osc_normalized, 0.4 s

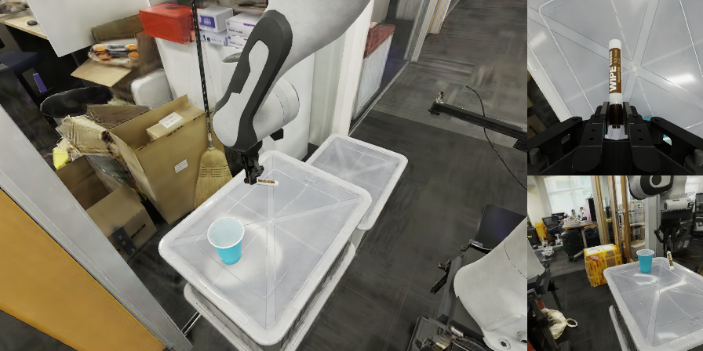R 578 -19 181, 0 1 -100, -89 46 0, 16. Camera 202 395 722, 45 -56 -70, -81 -58 -5

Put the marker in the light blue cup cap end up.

[-0.052, 0.322, 0.241, 0.355, -0.182, 0.001, 1.00]
